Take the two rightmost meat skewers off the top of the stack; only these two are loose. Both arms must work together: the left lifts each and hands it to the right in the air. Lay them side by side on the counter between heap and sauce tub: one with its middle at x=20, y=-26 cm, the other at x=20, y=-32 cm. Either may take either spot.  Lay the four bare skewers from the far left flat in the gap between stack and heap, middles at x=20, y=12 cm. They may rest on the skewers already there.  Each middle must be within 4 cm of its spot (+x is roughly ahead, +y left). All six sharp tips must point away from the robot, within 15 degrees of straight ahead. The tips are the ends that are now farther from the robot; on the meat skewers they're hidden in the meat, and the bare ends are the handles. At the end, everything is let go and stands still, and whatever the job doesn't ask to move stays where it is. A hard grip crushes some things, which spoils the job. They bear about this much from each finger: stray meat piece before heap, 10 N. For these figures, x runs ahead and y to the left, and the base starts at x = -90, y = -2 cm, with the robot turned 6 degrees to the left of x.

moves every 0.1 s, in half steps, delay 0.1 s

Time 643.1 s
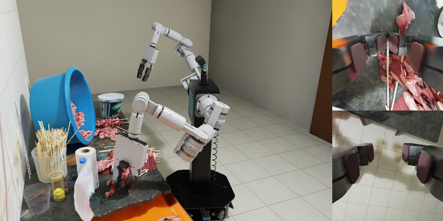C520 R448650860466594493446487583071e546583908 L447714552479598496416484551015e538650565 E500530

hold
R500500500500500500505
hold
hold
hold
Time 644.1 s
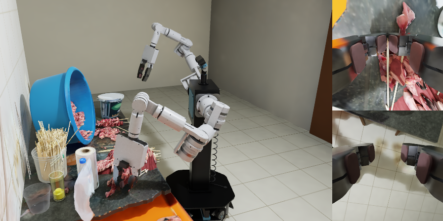C520 R448650860466594493446487583073e546583908 L447714552479598496416484551015e538650565 E500530

hold
hold
hold
hold
hold
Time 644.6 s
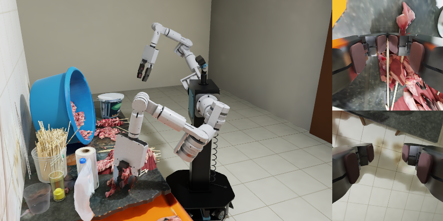C520 R448650860466594493446487583071e546583908 L447714552479598496416484551015e538650565 E500530

hold
R500500500500500500505
hold
hold
hold
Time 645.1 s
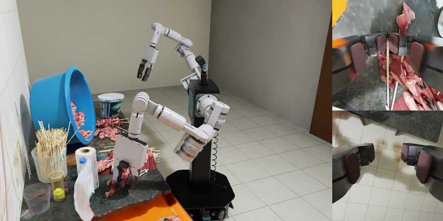C520 R448650860466594493446487583068e546583908 L447714552479598496416484551015e538650565 E500530

R500500500500500500505
hold
hold
L500488500
R500500500500500500505 L500476498
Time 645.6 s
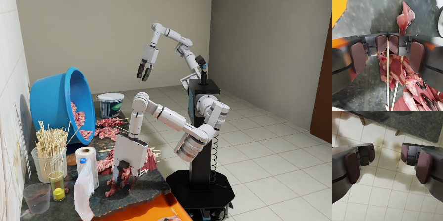C520 R448650860466594493446487583072e546583908 L447714552480598497415484551015e537649565 E500530

L498472500
L498470500
R500500500500500500505 L500480500
L500492500
hold
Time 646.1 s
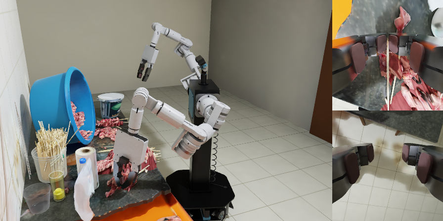C520 R448650860466594493446487583070e546583908 L447708552479598497416484551015e536647566 E500530

hold
R500500500500500500505
hold
hold
hold
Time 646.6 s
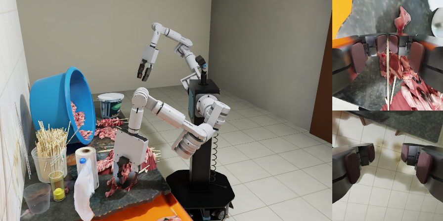C520 R448650860466594493446487583068e546583908 L447708552479598497416484551015e536647566 E500530

R500500500500500500505
hold
hold
hold
R500500500500500500505
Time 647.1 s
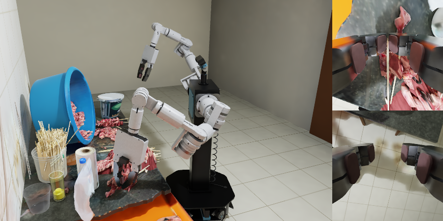C520 R448650860466594493446487583073e546583908 L447708552479598497416484551015e536647566 E500530

hold
hold
R500500500500500500505
hold
hold
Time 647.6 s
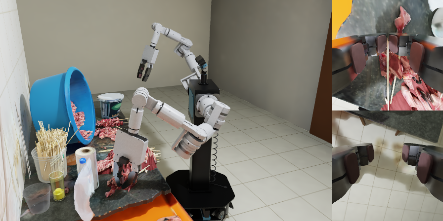C520 R448650860466594493446487583070e546583908 L447708552479598497416484551015e536647566 E500530

hold
R500500500500500500505
hold
hold
hold
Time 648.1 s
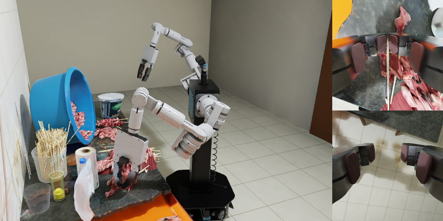C520 R448650860466594493446487583068e546583908 L447708552479598497416484551015e536647566 E500530

R500500500500500500505
hold
hold
R500500500500500500505
hold
